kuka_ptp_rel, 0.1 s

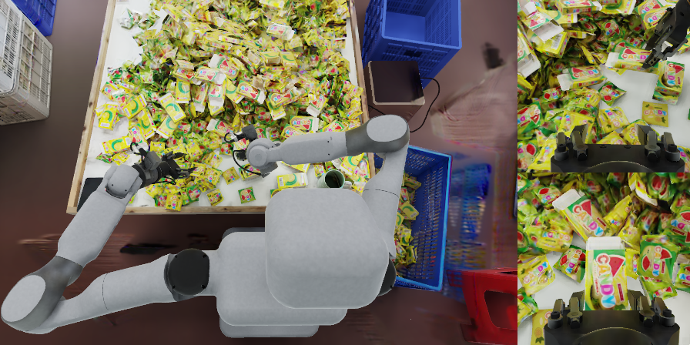R joints -150 -73 100 105 141 -15 59, 456 99 80, 38 21 -90, 44 -90 -2, 55. L joints 153 -12 -105 -119 -55 23 32, 390 301 144, 47 -48 -74, -76 -65 -5, 64. Camera 5 52 1214, 30 0 -95, -1 -100 0

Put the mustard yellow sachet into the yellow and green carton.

R: PTP_REL {A1 0.55, A2 2.13, A3 -0.89, A4 0.75, A5 -3.85, A6 -3.44, A7 -4.66}
R: GRIP(14.6)
L: PTP_REL {A1 0.25, A2 1.74, A3 -0.12, A4 1.46, A5 2.41, A6 -1.97, A7 2.58}
L: GRIP(63.2)
